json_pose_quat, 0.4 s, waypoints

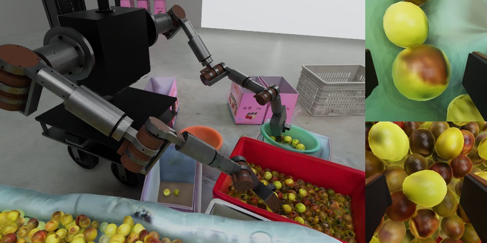R 818 -93 202, 49 30 -82, 74 -64 20, 58. L 812 341 228, 31 18 -93, -7 -98 -21, 63. Base. Camera 742 -724 952, -35 75 -56, 90 43 0
{"right": {"position": [0.818, -0.093, 0.202], "rotation": [0.031, -0.856, -0.421, -0.299], "gripper": 0.058}, "left": {"position": [0.812, 0.341, 0.228], "rotation": [0.098, -0.982, 0.051, -0.152], "gripper": 0.063}, "base": [0.000, 0.000, 0.000]}

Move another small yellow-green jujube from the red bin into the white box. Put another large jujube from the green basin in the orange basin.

{"right": {"position": [0.823, -0.090, 0.194], "rotation": [0.033, -0.857, -0.420, -0.298], "gripper": 0.055}, "left": {"position": [0.815, 0.343, 0.219]}}
